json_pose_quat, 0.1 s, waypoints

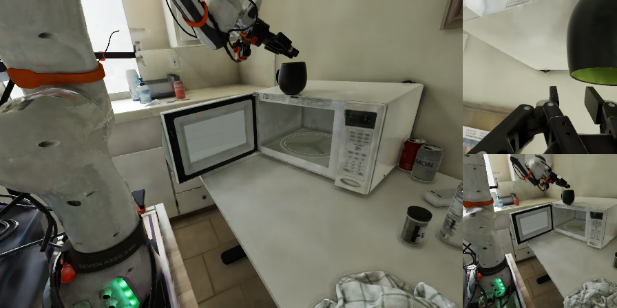R 639 271 452, 79 -31 -53, 28 95 -13, 35. Camera 92 -384 468, 36 84 -42, 90 -43 -9
{"arm": {"position": [0.639, 0.271, 0.452], "rotation": [0.468, 0.095, 0.869, -0.126], "gripper": 0.035}}

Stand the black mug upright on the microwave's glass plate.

{"arm": {"position": [0.655, 0.269, 0.429], "rotation": [0.470, 0.085, 0.870, -0.120]}}
